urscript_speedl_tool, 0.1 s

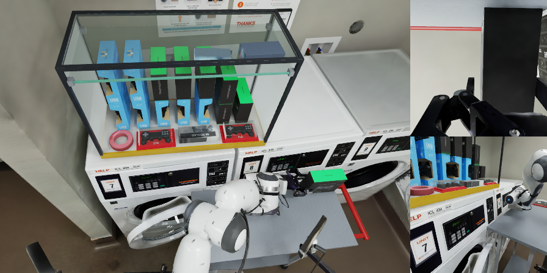R 594 1138 557, 98 16 10, -11 1 99, 74. Camera 1028, 5 81 58, 100 -7 0

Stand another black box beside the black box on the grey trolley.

speedl(in_tool([-0.009, 0.006, -0.084, 0.00, 0.00, 0.00]), a=5)
rq_move(42)
